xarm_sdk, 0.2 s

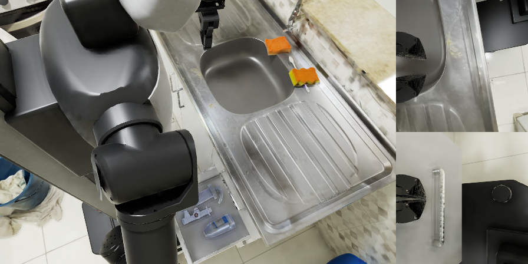R -31 -220 -289, 40 0 -91, 0 100 0, 0. L 351 296 101, -2 10 -99, 20 98 9, 22. Camera 23 -383 819, 19 43 -89, 91 -40 0
right.set_servo_cartesian([-31.0, -220.5, -289.3, -179.8, 23.8, -179.9])
right.set_gripper_position(0)
left.set_servo_cartesian([351.3, 295.9, 101.0, 174.6, -2.5, 168.6])
left.set_gripper_position(206)

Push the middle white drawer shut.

right.set_servo_cartesian([2.2, -221.1, -290.2, -179.8, 24.2, -180.3])
left.set_servo_cartesian([351.2, 296.0, 100.8, 174.7, -2.5, 168.6])
left.set_gripper_position(212)
